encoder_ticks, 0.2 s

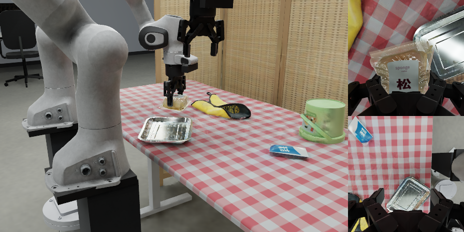R joints 1 -40 0 -155 1 112 46, 319 -241 302, -4 1 -100, -100 0 4, 85. L joints -14 9 -9 -148 4 157 -14, 405 68 72, 0 0 -100, -85 -53 0, 75. Camera -236 -1075 444, 46 83 -31, 87 -49 -1
2059,1588,2050,289,2058,3320,2570,85,1885,2149,1941,363,2091,3830,1891,75

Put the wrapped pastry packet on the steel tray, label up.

2059,1588,2050,289,2058,3320,2570,85,1892,2149,1939,364,2087,3830,1906,76
